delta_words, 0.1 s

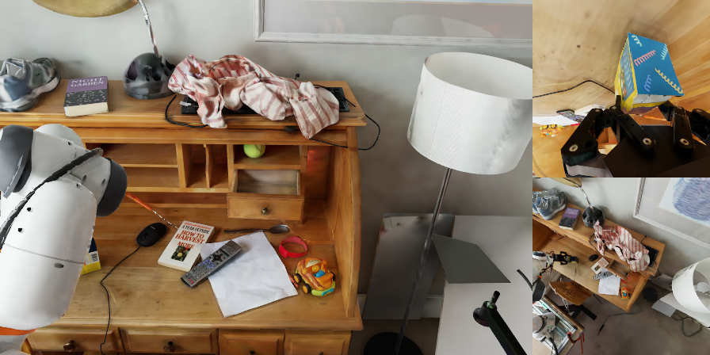R -526 913 908, 53 69 49, -59 -12 80, 63. Camera 983, 1 58 81, 100 -1 0

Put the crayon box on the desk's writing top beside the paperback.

R left 4 down 4 away 4 tipaway 1 tipright 1 close 33
